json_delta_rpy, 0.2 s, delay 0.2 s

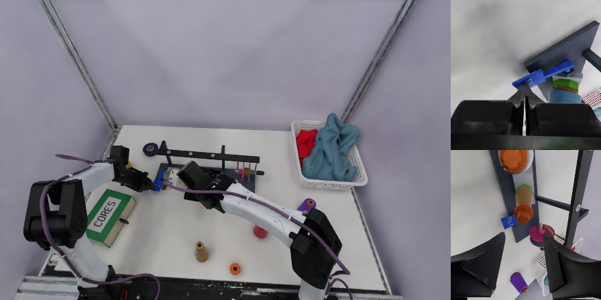R 334 14 165, 65 23 -73, 76 -18 62, 59. L 383 265 39, 34 -24 -91, 84 -35 41, 0. Camera -73 -54 849, 63 3 -77, 5 -100 0

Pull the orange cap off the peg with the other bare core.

{"right": {"position": {"x": 7.4, "y": 2.3, "z": -9.2}, "rotation": {"roll": 0.1, "pitch": -0.1, "yaw": -0.2}, "grip": 0.65}, "left": {"position": {"x": -0.9, "y": -0.2, "z": -0.9}, "rotation": {"roll": -0.1, "pitch": 0.6, "yaw": -0.3}}}
